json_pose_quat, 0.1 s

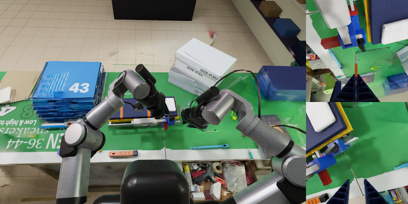R 403 -206 179, 34 17 -92, -38 -87 -30, 24. L 453 -120 204, 8 -50 -86, 98 -11 16, 4. Camera -5 -1 922, 59 -6 -81, -4 -100 4
{"right": {"position": [0.403, -0.206, 0.179], "rotation": [0.122, -0.956, 0.218, -0.150], "gripper": 0.024}, "left": {"position": [0.453, -0.120, 0.204], "rotation": [0.226, 0.732, 0.627, -0.138], "gripper": 0.004}}

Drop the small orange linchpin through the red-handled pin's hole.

{"right": {"position": [0.405, -0.194, 0.175], "rotation": [0.075, -0.959, 0.138, -0.234], "gripper": 0.023}, "left": {"position": [0.465, -0.108, 0.198], "rotation": [0.190, 0.679, 0.692, -0.157], "gripper": 0.000}}
